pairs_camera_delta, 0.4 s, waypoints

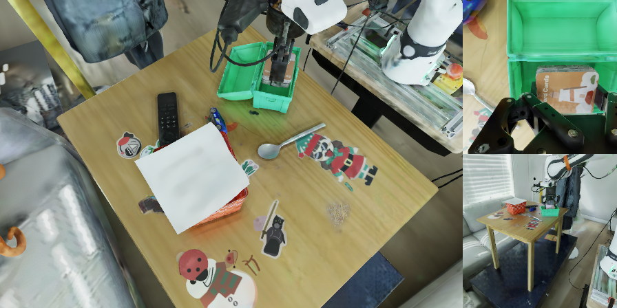R 98 -175 634, 1 43 90, 22 -88 42, 71. Camera 550, 0 -44 -90

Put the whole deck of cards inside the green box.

position x=-2 y=+15 z=+31 rotation rx=-0.8 ry=+0.0 rz=+0.2 grip=-41
